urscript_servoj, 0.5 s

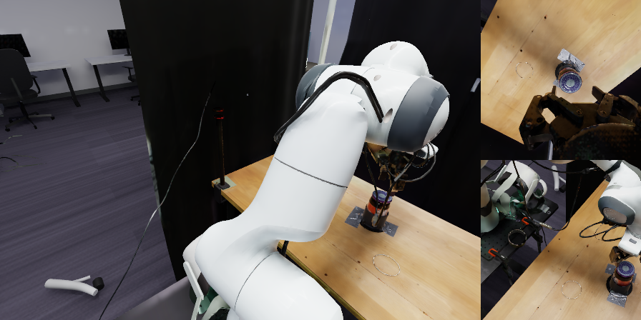R joints 12 29 -2 -95 1 125 51, 671 121 170, 1 0 -100, 67 74 0, 88. Camera -148 -168 722, 47 71 -53, 83 -55 0
servoj([0.2048, 0.5091, -0.0317, -1.6541, 0.0129, 2.1796, 0.8981])
rq_move(0)

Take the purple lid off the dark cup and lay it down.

servoj([0.2029, 0.5337, -0.0314, -1.6836, 0.0157, 2.2332, 0.8938])
